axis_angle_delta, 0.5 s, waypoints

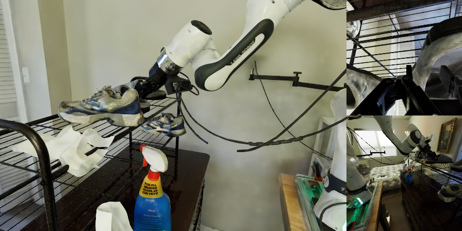R 699 -17 371, 70 -14 -70, 19 98 0, 46. Camera 294 678 529, 34 -90 -27, -93 -37 4

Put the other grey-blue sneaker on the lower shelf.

position: -4.8 3.6 6.1; rotation: -0.04 0.34 0.94 3.7; gripper: 4.6
